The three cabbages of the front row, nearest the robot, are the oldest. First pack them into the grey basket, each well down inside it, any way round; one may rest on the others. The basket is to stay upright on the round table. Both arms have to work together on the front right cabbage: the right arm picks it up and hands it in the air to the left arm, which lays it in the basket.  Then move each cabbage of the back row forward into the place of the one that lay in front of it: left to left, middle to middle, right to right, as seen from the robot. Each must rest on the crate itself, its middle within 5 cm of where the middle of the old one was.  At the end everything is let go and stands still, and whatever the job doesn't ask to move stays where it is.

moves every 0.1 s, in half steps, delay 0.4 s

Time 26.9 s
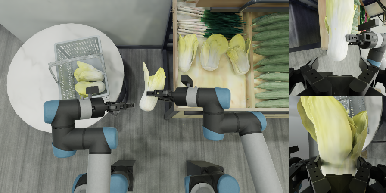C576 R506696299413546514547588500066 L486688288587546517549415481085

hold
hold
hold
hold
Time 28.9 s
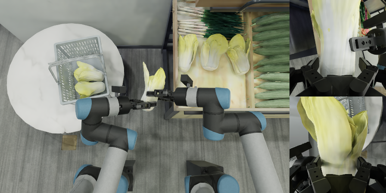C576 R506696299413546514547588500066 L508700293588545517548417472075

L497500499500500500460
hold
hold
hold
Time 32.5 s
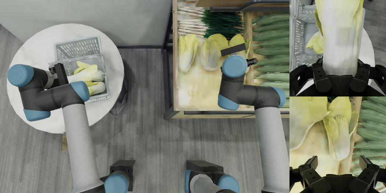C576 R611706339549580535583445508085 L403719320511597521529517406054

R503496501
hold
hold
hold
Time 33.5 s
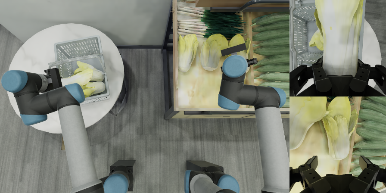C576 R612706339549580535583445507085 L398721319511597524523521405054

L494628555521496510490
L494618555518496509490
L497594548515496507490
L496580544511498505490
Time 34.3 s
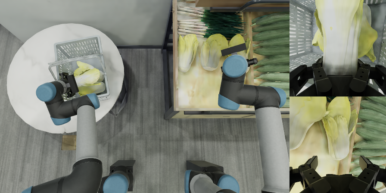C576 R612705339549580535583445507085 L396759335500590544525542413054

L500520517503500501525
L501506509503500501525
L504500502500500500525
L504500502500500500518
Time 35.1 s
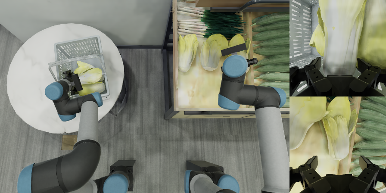C576 R612705339549580535583445507085 L394772342498588547524547415076

hold
hold
R508512504 L502488492
R514524510499502498500 L503474483
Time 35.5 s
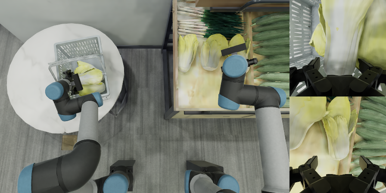C576 R612705339549580535583445507085 L394772343498588547524547415079

R532554522 L508438463494500499500
R544576533499504498500 L510412447491500497500
R547582533 L513380433485502496500
R536572528499504498500 L511368432483504492500
R532564522 L514356432480504492507
R532562522 L515354437479504490507
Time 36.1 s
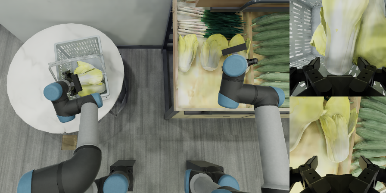C576 R615710341551579535583444506085 L396765338498589545524544414078

R528554517 L517362443480504492506
R522548514 L516374448483504492500
R510532508497498502460 L510410464489502495500
R502518503497498502460 L506438477495502496500
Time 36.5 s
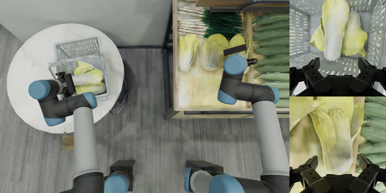C576 R623721346552578534582443504085 L399743326504594533524532408082

R497510499498500501460 L500470490
R499506498499500498460 L499482496
R496506498499500498460 L497492499
R495504496500500500460 L497492499
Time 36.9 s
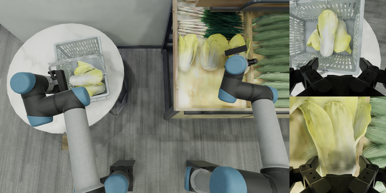C576 R626727349552579534583444505076 L402723318508597523523520405085

R495504496498500501460 L497494499
R496504498 L497496499
R497506499
R498506501
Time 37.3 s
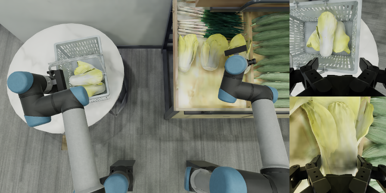C576 R626727349552579533582444505068 L402721317509597522523520405085

R498506501
R497504499
R497504499
R498504501
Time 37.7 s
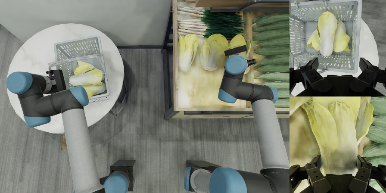C576 R626727348552579533583444505068 L402720317509597523523520405085

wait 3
R499486496
R499468491
R496456462500506500490
R493454437501510502490
R489478391502520503490
R485502365501526504490
R485520350501530504490
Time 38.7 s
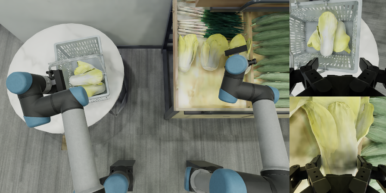C576 R626725347552579532583444505068 L402720317509597523523520405085

R486520359501528504490
R489532399502518503490
R493544432501512502490
R496550469
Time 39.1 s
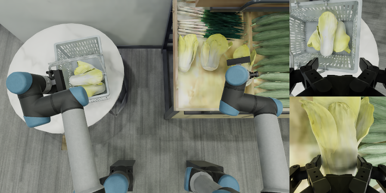C576 R623722327554580526584446494068 L402720317509597523523520405085

R499544484
R499524496500500500514
R501508497500500500513
R499498498500500500513
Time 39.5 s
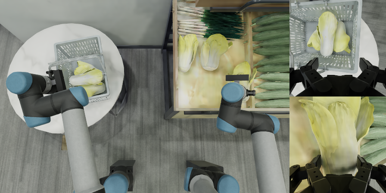C576 R622729310555581520584447485068 L402720317509597523523520405085

R500498500503500501507
hold
hold
hold
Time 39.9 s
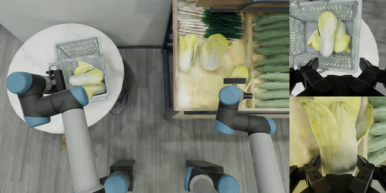C576 R621734309555581519584447484077 L402720317509597523523520405085

hold
R492486496
R484472494
R459438487
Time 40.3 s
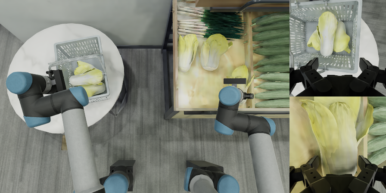C576 R621734309555581520584448484080 L402720317509597523523520405085

R442412482
R419390492502500506505
R414386508501498512505
R414406554505494528500
R417432588505492540500
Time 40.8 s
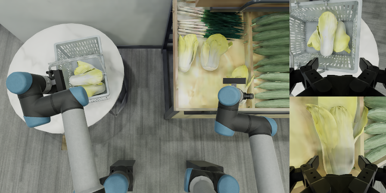C576 R617727307555582520584448484080 L402720317509597523523520405085

R425460624508490550500
R430470635507490553500
R442480632505492550500
R448482618504492545500
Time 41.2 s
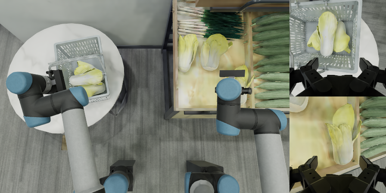C576 R602709311545587522589458485085 L402720317509597523523520405085

R464488583503494532500
R475492556503496522500
R490498524501500509500
R496502512
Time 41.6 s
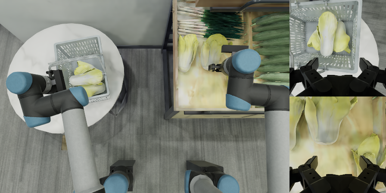C576 R589703334514595528599489489085 L402720317509597523523520405085

R502502503
hold
hold
hold
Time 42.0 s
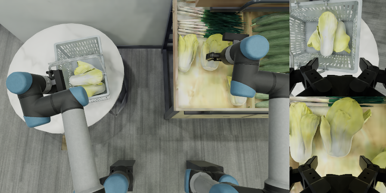C576 R585701343501596529600502491085 L402720317509597523523520405085

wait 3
R501514504
R500530507500504500500
R500564517501508502500
R499588523499512503500
R499592523498508501500
R498578518498506501500
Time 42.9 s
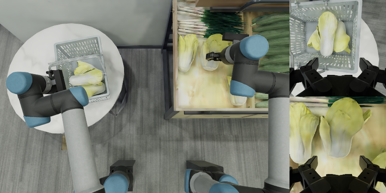C576 R585703344501596529600502491085 L402720317509597523523520405085

R497568517
R497566517
R497558514
R497548509
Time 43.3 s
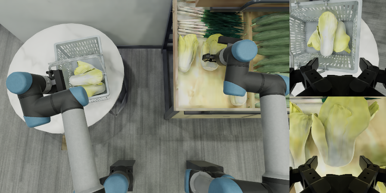C576 R586716348502596530599503485085 L402720317509597523523520405085

R498528504499500498460
R497514499499500498460
R497504495500498500460
R495502496498498501460
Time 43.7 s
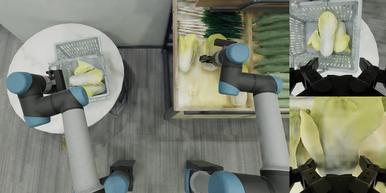C576 R586727351502595530599503484085 L402720317509597523523520405085

R495502496498500501460
R497502495497500499460
R497502495500500500460
R497502495
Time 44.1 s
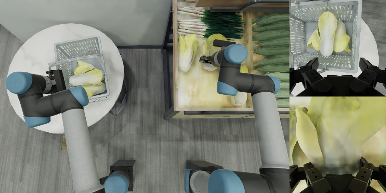C576 R586728352502595530599503484070 L402720317509597523523520405085

R496502498
R498502497
R498502497
R498502497
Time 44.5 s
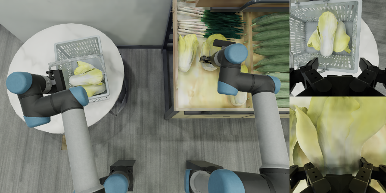C576 R586728352502596530599503484070 L402720317509597523523520405085

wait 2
R498488494
R499474491
R499458470499496498490
R499452450499494498490
R504472410501488497490
R509498385501484497490
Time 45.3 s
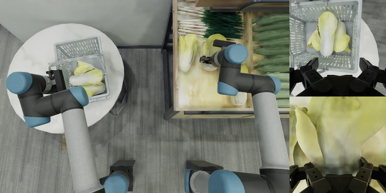C576 R586728351502596529599503484070 L402720317509597523523520405085

R510518362502480496490
R509518358502480496490
R509522371502482496490
R507524386501484497490
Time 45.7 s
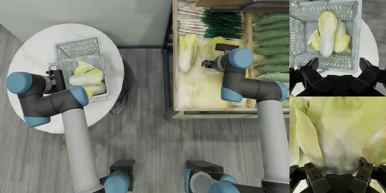C576 R586722340501596529599502489070 L402720317509597523523520405085

R506536423502490499490
R504546449500494500490
R504548481
R500542490
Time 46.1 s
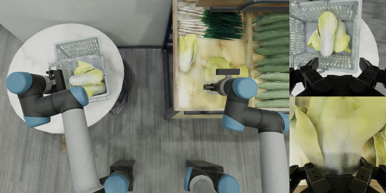C576 R587726316500596529600499502070 L402720317509597523523520405085

R502522499502500499514
R502508499502500499513
R500500500500500500513
R500500500500500500508
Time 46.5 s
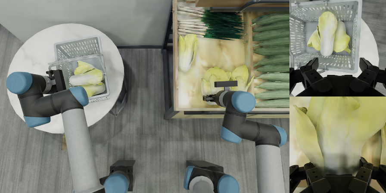C576 R588734307499596529600499506070 L402720317509597523523520405085

hold
hold
hold
hold
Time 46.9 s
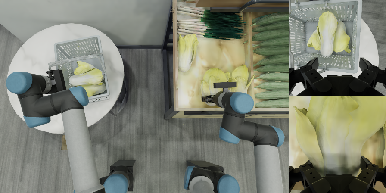C576 R588736307499596529600499506082 L402720317509597523523520405085

R501486494
R500472490
R501434480
R501406473
R497380478501500504500
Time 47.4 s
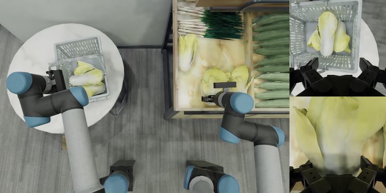C576 R588736307499596529600499506083 L402720317509597523523520405085

R492378488501502509500
R478400525502504521500
R467424554502506528500
R454460599500508539500
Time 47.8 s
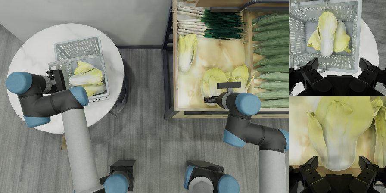C576 R588724303499596529600499506083 L402720317509597523523520405085

R448480623500510546500
R444496638499512552500
R442494639499512552500
R449494624499510544500
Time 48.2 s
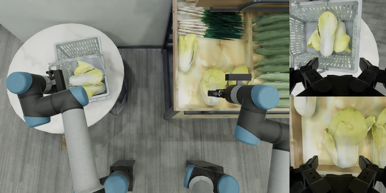C576 R583707308487595530599512503083 L402720317509597523523520405085

R456496613500508539500
R470498576501506526500
R478498553501504519500
R489498522500502507500
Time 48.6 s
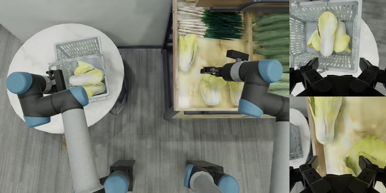C576 R573706332461587531591542496083 L402720317509597523523520405085

R493498512
hold
hold
hold
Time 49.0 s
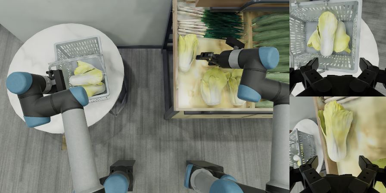C576 R568705345448579533582557493083 L402720317509597523523520405085

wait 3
R492512503500498500500
R484524509500496500500
R466550518500492500500
R454570524499490498500
R452574526499492498500
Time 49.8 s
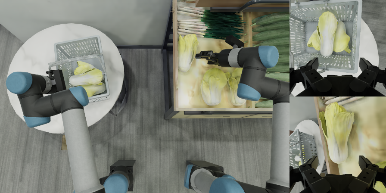C576 R567705346448579533582557493083 L402720317509597523523520405085

R459564521
R465556516
R467556515
R473550514
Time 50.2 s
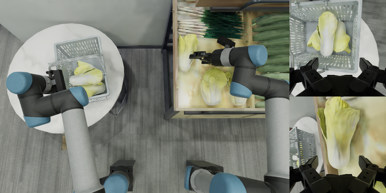C576 R561714350447579531582556497083 L402720317509597523523520405085

R476542511
R488524503498498501460
R496512498498498501460
R502504496500500500460
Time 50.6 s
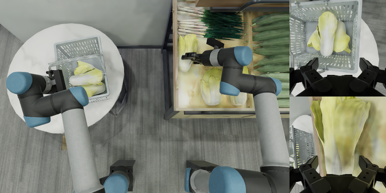C576 R554723354447579530583556498083 L402720317509597523523520405085

R503502498499502498460
R503500498499500498460
R505500497499500498460
R503500498500500500460
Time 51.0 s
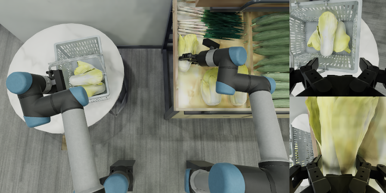C576 R552727355446579529582557499063 L402720317509597523523520405085

hold
hold
hold
hold
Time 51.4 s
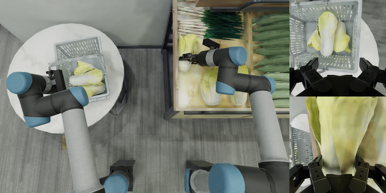C576 R552727354447579529583556498060 L402720317509597523523520405085

R502488496
R502474492
R502458474500500493490
R505450458500500486490
R509468424500500471490
R508490402497498461490
R510510377495498450490
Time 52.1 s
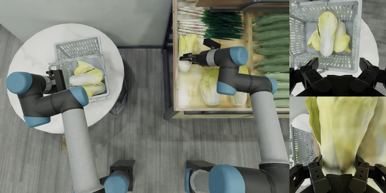C576 R552725353447580529583556498060 L402720317509597523523520405085

R512514368496498447490
R511520381497498453490
R507522401497498461490
R503536437498500475490
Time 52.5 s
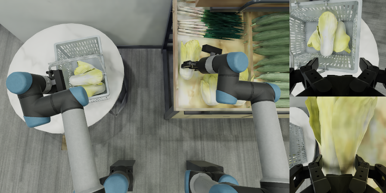C576 R554721339463589528592539497060 L402720317509597523523520405085

R501546456499500484490
R499548481500500493490
R498538489
R498520497500500500514
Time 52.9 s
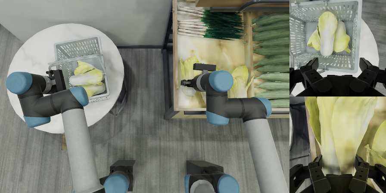C576 R556725319489596525599512498060 L402720317509597523523520405085

R498510497500500500513
R499502498500500500513
R499502498500500500507
hold
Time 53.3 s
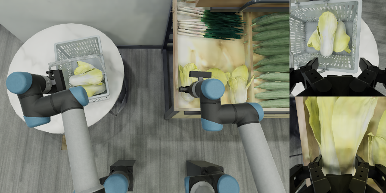C576 R557732315494597525600507497060 L402720317509597523523520405085

hold
hold
hold
R501486497
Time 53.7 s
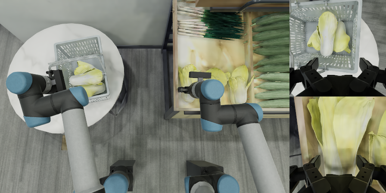C576 R556733315494597525600507497073 L402720317509597523523520405085

R501472494
R503434483
R505406475
R508380451500500500512
R507376432500500500512
R506396413501500502511
